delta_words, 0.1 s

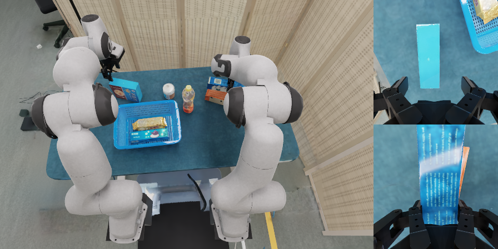R 248 967 764, 1 100 1, -20 2 -98, 44. L -388 867 765, -1 100 0, -25 0 -97, 85. Camera 1100, 0 89 47, 100 0 0

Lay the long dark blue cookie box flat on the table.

R up 5 near 10 tipnear 1 tipleft 1 close 20 L right 0 tipaway 0
